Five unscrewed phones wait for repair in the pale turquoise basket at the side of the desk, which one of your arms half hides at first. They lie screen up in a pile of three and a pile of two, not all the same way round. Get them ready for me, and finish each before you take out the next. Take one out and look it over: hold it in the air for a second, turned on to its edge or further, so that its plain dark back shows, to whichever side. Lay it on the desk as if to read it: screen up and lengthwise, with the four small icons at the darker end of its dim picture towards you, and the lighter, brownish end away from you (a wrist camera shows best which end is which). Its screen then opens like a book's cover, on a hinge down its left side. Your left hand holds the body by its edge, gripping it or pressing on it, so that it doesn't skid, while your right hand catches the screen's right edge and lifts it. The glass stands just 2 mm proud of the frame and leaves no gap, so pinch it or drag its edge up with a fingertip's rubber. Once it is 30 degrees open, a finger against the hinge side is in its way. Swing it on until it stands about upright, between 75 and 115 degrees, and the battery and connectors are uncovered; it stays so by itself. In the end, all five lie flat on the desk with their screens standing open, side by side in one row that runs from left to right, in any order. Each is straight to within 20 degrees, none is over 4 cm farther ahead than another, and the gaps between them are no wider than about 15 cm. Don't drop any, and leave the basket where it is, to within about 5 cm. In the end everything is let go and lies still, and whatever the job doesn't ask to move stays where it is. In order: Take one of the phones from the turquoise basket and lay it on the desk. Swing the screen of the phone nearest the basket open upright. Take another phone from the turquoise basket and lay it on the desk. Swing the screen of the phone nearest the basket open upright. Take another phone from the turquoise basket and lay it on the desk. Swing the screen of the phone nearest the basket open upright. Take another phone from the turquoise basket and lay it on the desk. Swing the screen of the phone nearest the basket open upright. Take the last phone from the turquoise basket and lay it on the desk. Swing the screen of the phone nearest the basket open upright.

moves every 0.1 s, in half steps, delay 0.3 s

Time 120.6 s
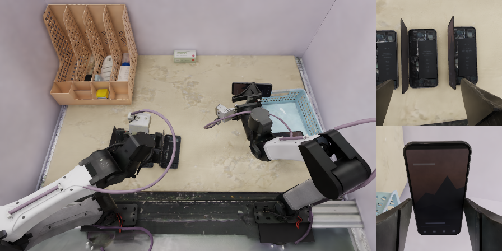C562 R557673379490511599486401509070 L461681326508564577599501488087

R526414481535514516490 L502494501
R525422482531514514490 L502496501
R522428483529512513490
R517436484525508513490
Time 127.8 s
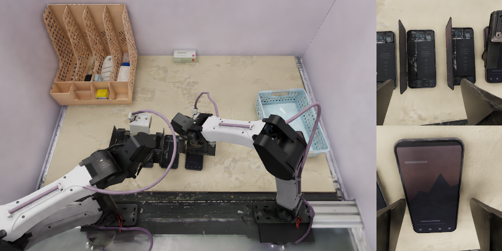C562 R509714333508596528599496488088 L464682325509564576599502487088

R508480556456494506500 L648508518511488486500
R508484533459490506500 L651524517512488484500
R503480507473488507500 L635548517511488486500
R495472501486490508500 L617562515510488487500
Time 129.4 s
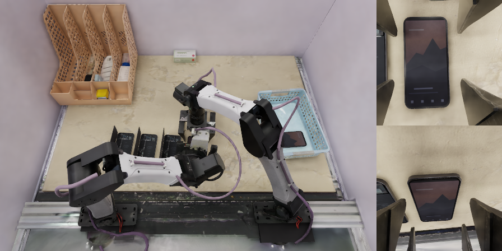C562 R509710346506600497599494490088 L506705326510562578599500487088

R500492504
R498492503
R499492502
R500494500
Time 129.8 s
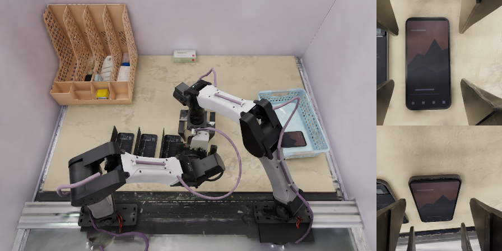C562 R509710346505600498599495490088 L506706327508562578599501489088

hold
hold
hold
hold
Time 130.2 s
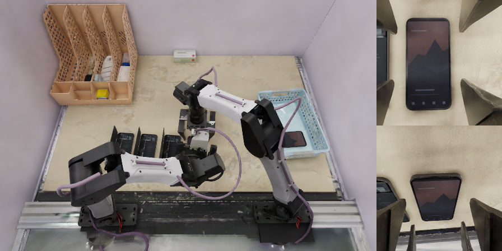C562 R508709346504600499599496490088 L506706327508561579599501489088

hold
hold
hold
hold
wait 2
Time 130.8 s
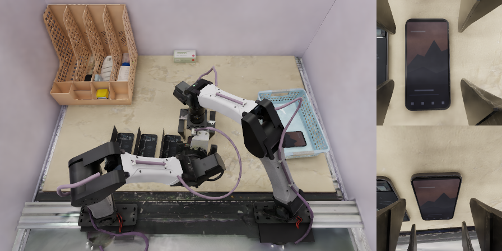C562 R508709346504600499599496490088 L506705327508561579599501489088

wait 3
L500502500501498498500
L500506500
L502516501502496497500
L502522501502496497500
L502520501502496497500
L502518501503496495500
L499516502503496495500
L499520502503498495500
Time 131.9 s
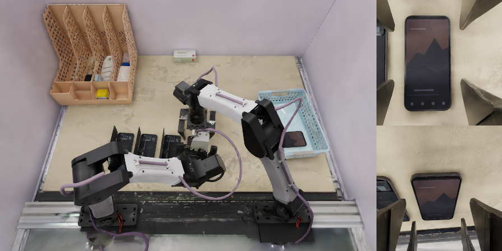C562 R508709346504600499599496490088 L506708327507562578599502490088

L496520502
L493522500
L493520500
L491518499
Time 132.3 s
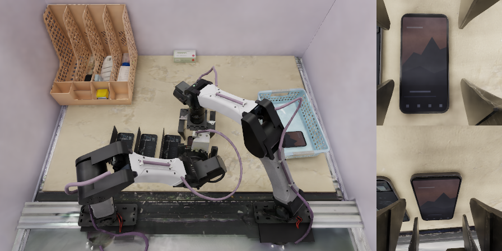C562 R509709346504600499599496490088 L507710327507561579600501490088

L490514501
L490510501
L493508500
L493508500
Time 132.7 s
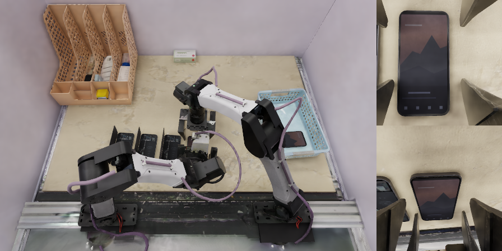C562 R509709346504600499599496490088 L507711327508561579600500490088

L490508501
L493508500
L495504501
hold
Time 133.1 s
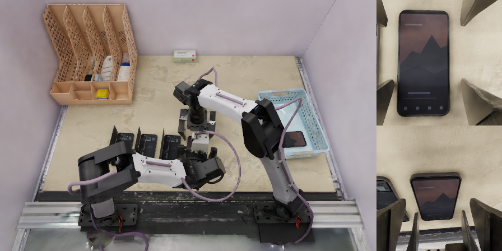C562 R509709346504600499599496490088 L506712327508561579600500490088

hold
hold
hold
hold
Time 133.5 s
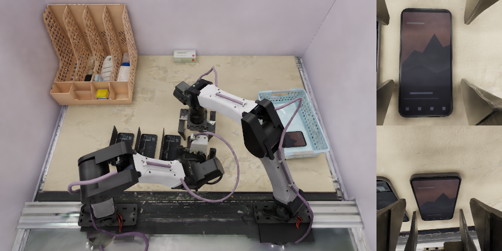C562 R509709346504600499599496490088 L506712327508561579600499491088

R499500502 L487520487492502509500
R501500503 L475538475482504517500
R500504504 L464558464475506525500
R499506506 L453572455468508530500
R499514506502500501500 L457570455469510528500
R498522508 L456568457469508528500
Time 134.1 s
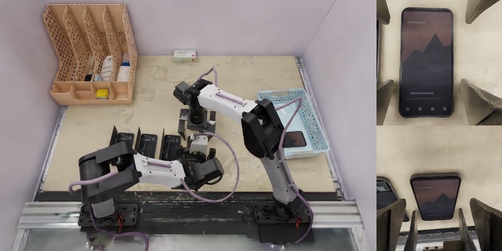C562 R509709346504600499599496490088 L506713326507561579600500491088

R499530506 L457568455470510526460
R499534506 L457568455470510526460
R500536504 L457568455469510528460
R501538503 L456566450466510529460
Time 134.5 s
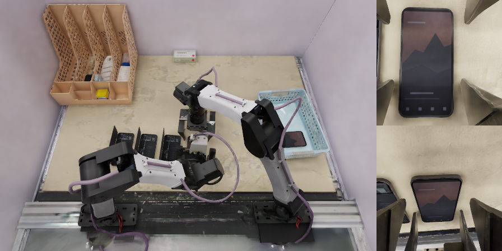C562 R508711347504600500599496490088 L506713326507560579600500491078

R504536500 L456566452468510530460
R505532499497500498500 L458562453469510528460
R504526500 L457562455469510528490
R502520501 L457562455469510528490
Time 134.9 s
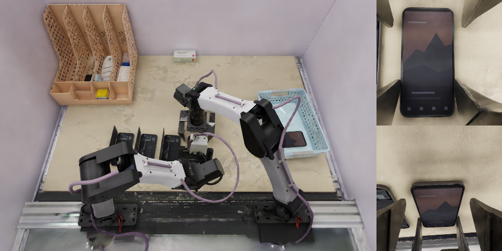C562 R508714347503600500599497490088 L506713326507560580600500491069

R502520501 L457562455469510528490
R504520500 L457562455469510528490
R504520500 L457562455469510528490
R504520500 L457562455469510528490
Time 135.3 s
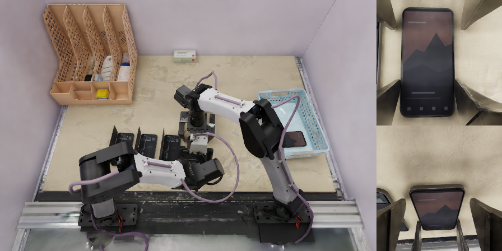C562 R508714347503600500599497490088 L506713326507560580600500491069

R503518499 L458562453469510528490
R503512499 L458562453469510528490
R503510499 L457562455469510528490
R503510499 L457562455469510528490
R500510500497500498478 L457562455469510528490
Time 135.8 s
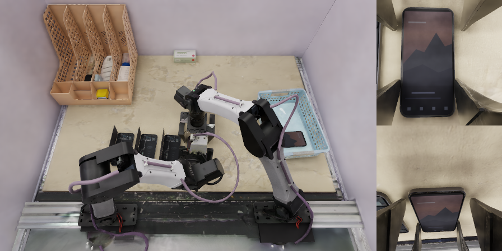C562 R509715347503600500599497490088 L506713326507560580600500491069

R500510500497498498478 L458562453469510528490
R503508499498498496483 L457562455469510528490
R507506497500498493500 L460562454469510528490
R507506497501500491500 L459562456469510528490
R505506499501500491500 L460562454469510528490
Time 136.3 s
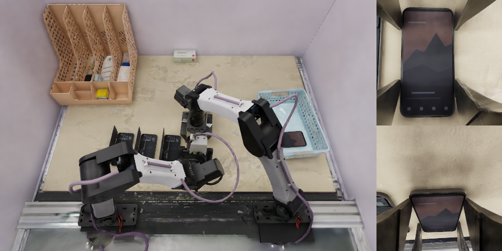C562 R508716347502600499599498490070 L505713327506560580600500492069

R505506499502500489507 L459562456469510528490
R507504500504500486500 L460562454469510528490
R510504499506500483500 L459562456469510528490
R513502501509500477500 L460562454469510528490
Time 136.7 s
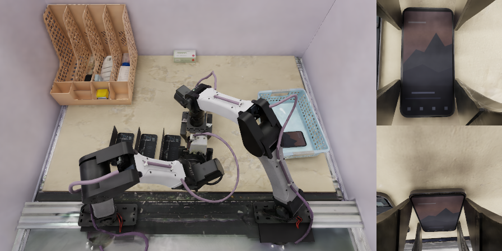C562 R508716347503600498599497490070 L505713327506560580600500492069

R513500501511500474500 L459562456469510528490
R513500501513500471500 L460562454469510528490
R514498499512500470500 L459562456469510528490
R516498500512500470500 L459562456469510528490
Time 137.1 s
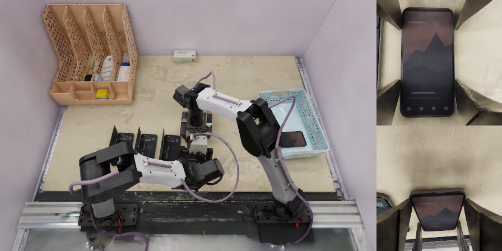C562 R508715347506600499599494491070 L505713327506560580600500492069

R520498498512500465506 L459562456469510528490
R523496497513500463500 L460562454469512528490
R524494496514498457500 L458562453469512528490
R526490495515498453500 L460562454469512528490
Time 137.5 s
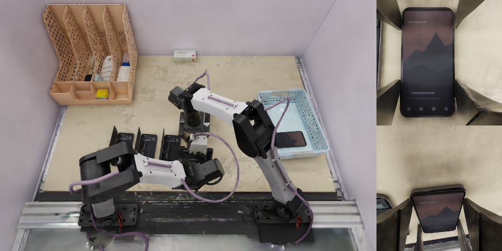C562 R508714347514599502599486491069 L505713327506560580600500492069

R522490495514496450500 L459562456469510528490
R520490494513494452500 L457562455469510528490
R514496497510496461500 L457562455469512528490
R508500498509496470500 L460562454469512528490
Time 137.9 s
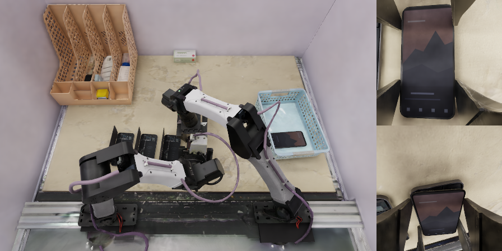C562 R508713347528596506596472491070 L505713327506560580600500492069

R504506500507498481500 L460562454469512528490
R503510502507498488500 L460562454469512528490
R504510500506498490514 L460562454469512528490
R505510499504498490509 L457562455469512528490
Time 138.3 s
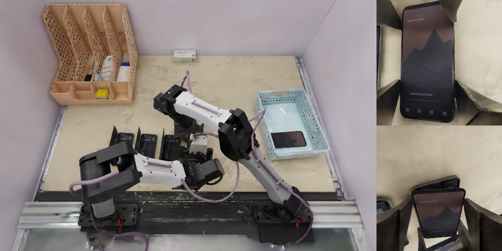C562 R507711347539592509592462492070 L505713327506560580600500492069

R496500502505496496509 L458562453469512528490
R481496505504496505500 L460562454469512528490
R459482517507494535500 L460562454469512528490
R439464526510490565500 L457562455469510528490
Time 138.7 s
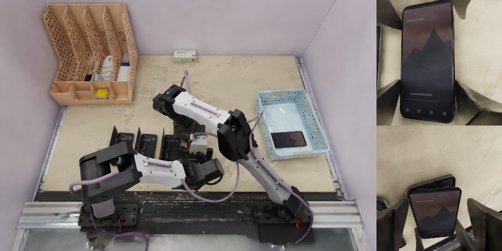C562 R508711347541591510591459492079 L505713327506560580600500492069

R438450528507488603505 L457562455469510528490
R434434532508484636505 L457562455469512528490
R450418533508484652500 L459562456469512528490
R454402537512482660500 L460562454469512528490
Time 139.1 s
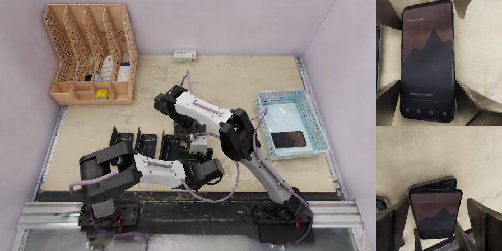C562 R508712347530595509596471495080 L505713327506560580600500492069

R467410531514484649485 L458562453469510528490
R476426523514484638485 L458562453469512528490
R478450513512486603480 L457562455469510528490
R481462507511488577490 L457562455469510528490
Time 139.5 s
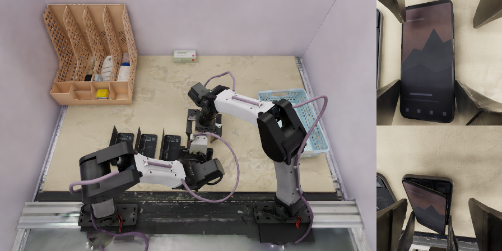C562 R514710348471596505595529489081 L505713327506560580600500492069

R475462506516488547493 L457562455469510528490
R477470500514490527500 L458562453469510528490
R479472499514490516500 L457562455469510528490
R482472498512492512500 L457562455469510528490
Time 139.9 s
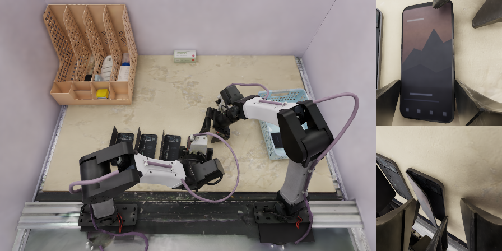C562 R517711348439579504578561485060 L505713327506560580600500492069

R485472498511492509500 L457562455469510528490
R485474498511492509500 L457562455469510528490
R485472498511492509500 L458562453469510528490
R485472498511492509500 L457562455469510528490
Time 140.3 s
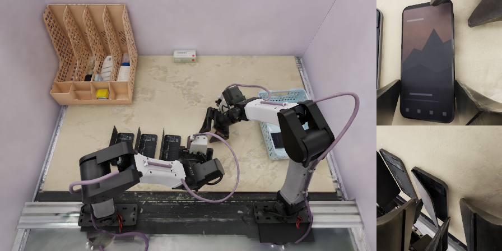C562 R516711348437577504576563486060 L505713327506560580600500492069

R485474498511492509500 L457562455469510528490
R487474499509494508500 L457562455469510528490
R488476500507496507500 L457562455469510528490
R491476504505498508500 L458562453469510528490
R493482503501500505500 L457562455469510528490
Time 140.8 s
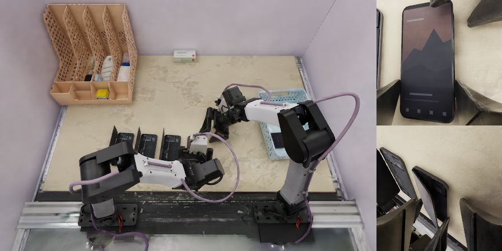C562 R516711348436577505576564489060 L505713327506560580600500492069

R497492501 L457562455469510528490
L457562455469510528490
L457562455469510528490
L457562455469510528490
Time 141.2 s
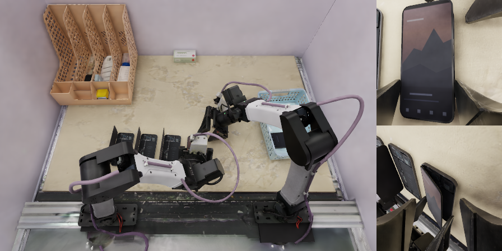C562 R514708348434575506574567492060 L505713327506560580600500492069

R485502493498498499500 L466566451467512524490
R470502484498496499500 L474568447464514520490
R457502478 L474568447464514520504
R452502478 L473568448464512520500
R460492492 L473568448464512520500
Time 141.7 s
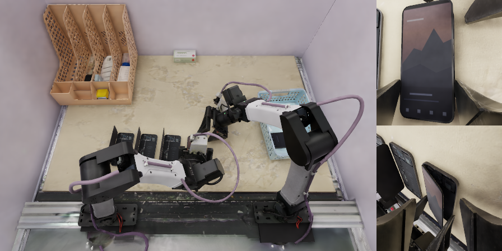C562 R514708347433574505574567492060 L505713327506560580600500492069

R472484504 L472568450464512520500
R482476515502506497500 L472568450464512520500
R482466522504506498500 L472568450464512520500
R476458520504506498500 L473568448464512520505
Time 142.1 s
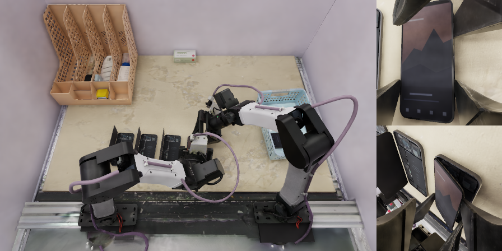C562 R507707342432574501574568495060 L505713327506560580600500492069

R472454518505504496500 L473568448464514520500
R470454515505504496500 L473568448464514520500
R463450515505504499500 L473568448464512520500
R460452515504504500500 L473568448464514520506
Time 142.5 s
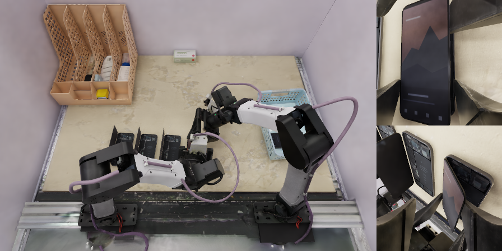C562 R505704343433574501574567494060 L505713327506560580600500492070

R457456516504506500500 L473568448464514520500
R455462517503506502500 L473568448464514520500
R453470516503506502500 L473568448464514520500
R450476516502504504500 L473568448464514520500
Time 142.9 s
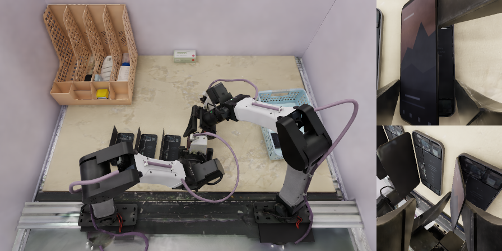C562 R501700344434575501575566494060 L505713327506560580600500492071

R449484518 L473568448464514520500
R452492517 L473568448464514520500
R458500519 L473568448464514520500
R471504517 L473568448464514520500
